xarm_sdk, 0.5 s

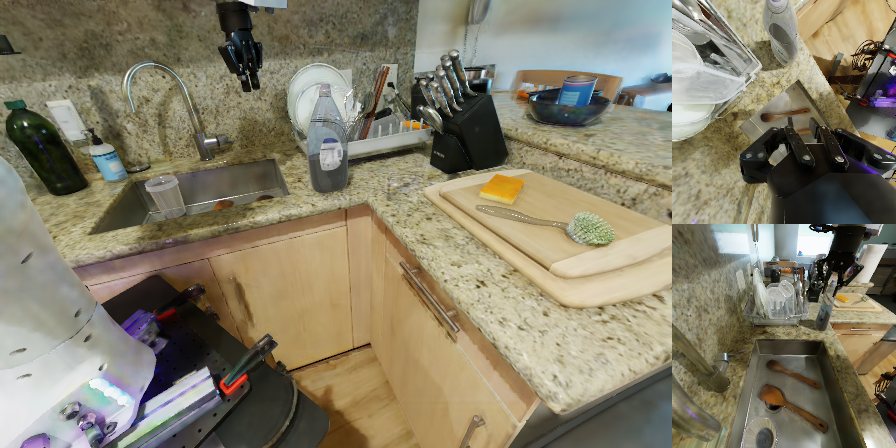R 543 205 439, 2 -2 -100, -96 -27 -2, 36. Camera 53 -431 516, 65 53 -55, 59 -80 -7
arm.set_servo_cartesian([542.6, 204.6, 438.9, -179.0, -1.3, -74.4])
arm.set_gripper_position(343)

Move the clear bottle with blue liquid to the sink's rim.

arm.set_servo_cartesian([589.5, 135.2, 463.4, -180.6, -1.4, -56.8])
arm.set_gripper_position(420)
